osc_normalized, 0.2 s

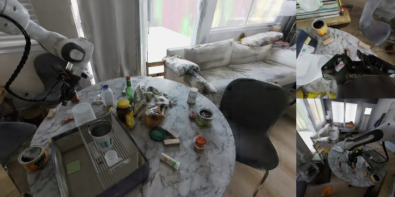R 478 204 118, -58 14 -80, 23 97 0, 45. Camera 238 -521 584, 66 47 -59, 58 -82 0

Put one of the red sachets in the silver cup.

[0.048, -0.035, -0.056, 0.000, 0.013, -0.006, -0.01]
